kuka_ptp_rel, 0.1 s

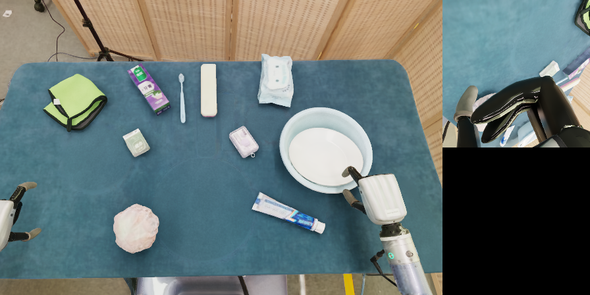R joints 15 -78 8 -79 -90 81 -8, 395 -342 126, 41 51 -76, 82 17 55, 33, tips -17 95 117, -33 124 141, -31 82 86, -44 80 72, -56 85 58. L joints -5 -66 -2 -94 83 86 9, 325 418 141, 44 -44 -78, 87 1 49, 100, tips 26 62 138, 36 149 138, 39 76 92, 48 77 72, 67 76 67. Camera 221 -25 806, 37 0 -93, 1 -100 1

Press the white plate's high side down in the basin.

R: PTP_REL {A1 0.10, A2 2.12, A3 -0.11, A4 -4.16, A5 1.97, A6 -2.11, A7 -3.81}
R: GRIP(56.4)
R: SET_thumb({thumb_x -0.9, thumb_y -2.0, thumb_z 2.5})
R: SET_index({index_x 0.0, index_y 3.3, index_z 0.6})
L: GRIP(100.0)
